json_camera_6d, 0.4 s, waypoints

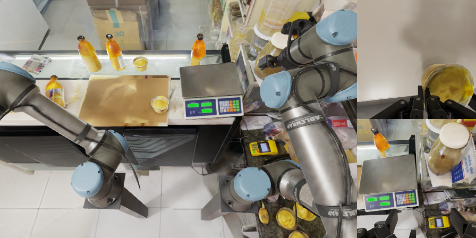R 353 -189 730, 3 1 100, 100 2 -3, 88. L -977 -86 1052, 19 49 85, 98 -10 -16, 6. Camera 956, 1 -51 -86
{"right": {"position": [0.353, -0.189, 0.730], "rotation": [0.025, -1.000, 0.008, 0.999, 0.025, -0.026], "gripper": 0.088}, "left": {"position": [-0.977, -0.086, 1.052], "rotation": [-0.005, -0.865, 0.502, 0.982, -0.101, -0.163], "gripper": 0.006}}

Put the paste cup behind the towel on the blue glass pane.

{"right": {"position": [0.353, -0.189, 0.730], "rotation": [0.025, -1.000, 0.008, 0.999, 0.025, -0.026], "gripper": 0.088}, "left": {"position": [-0.936, -0.182, 1.053], "rotation": [-0.124, -0.858, 0.499, 0.974, -0.201, -0.102], "gripper": 0.000}}
